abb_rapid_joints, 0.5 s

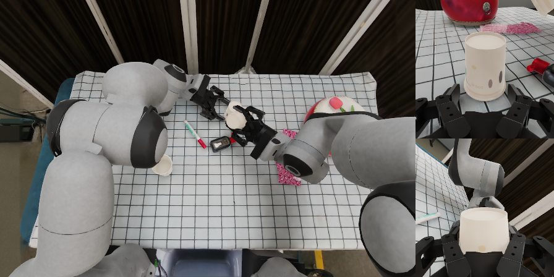R joints -12 16 13 -148 122 109 100, 508 -58 160, 58 81 -12, 60 -32 73, 56. L joints -9 55 1 -88 -69 107 96, 603 -36 22, -23 -86 -46, -97 26 0, 69. Camera 158 8 853, 35 2 -94, 9 -100 1
T_ROB_R: MoveAbsJ [-12.3,16.0,12.8,-147.8,122.3,108.9,99.8], vmax, fine, tool0;
T_ROB_R: g_MoveTo 55.8;
T_ROB_L: MoveAbsJ [-8.8,54.9,1.4,-87.8,-68.7,106.5,96.0], vmax, fine, tool0;
T_ROB_L: g_MoveTo 69.0;

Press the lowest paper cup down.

T_ROB_R: MoveAbsJ [-2.9,9.4,14.2,-153.7,122.3,117.3,39.1], vmax, fine, tool0;
T_ROB_R: g_MoveTo 55.6;
T_ROB_L: MoveAbsJ [-6.2,52.9,2.4,-87.5,-66.3,103.2,94.9], vmax, fine, tool0;
T_ROB_L: g_MoveTo 70.0;
